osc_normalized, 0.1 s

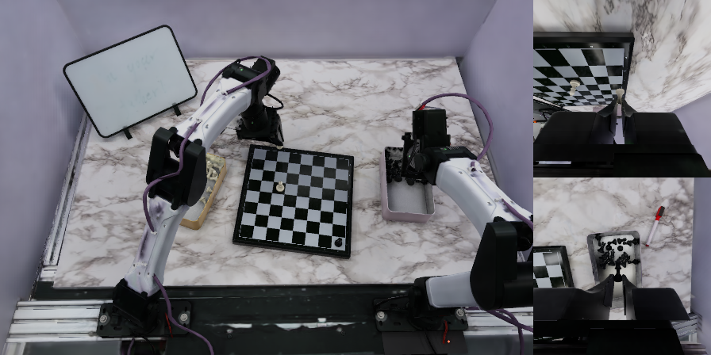R 325 -323 93, 57 -21 -80, -19 -97 12, 18. L 420 3 79, 3 -20 -98, 99 -12 5, 9. Camera -169 45 953, 48 -1 -88, -2 -100 1

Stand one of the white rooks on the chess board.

[0.000, 0.000, 0.000, 0.000, 0.000, 0.000, 1.00, -0.005, -0.003, -0.010, 0.000, 0.000, 0.000, 1.00]
